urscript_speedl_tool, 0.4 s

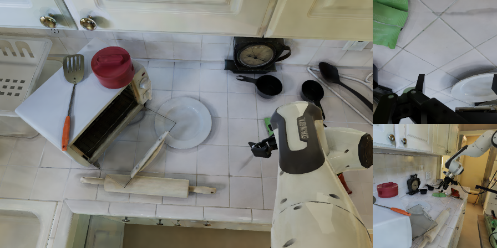R 233 773 305, -35 83 42, -76 1 -65, 87. Camera 887, 0 91 41, 100 1 0

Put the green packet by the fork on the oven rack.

speedl(in_tool([0.078, -0.083, -0.042, 0.03, 0.12, 0.05]), a=5)
rq_move(1)
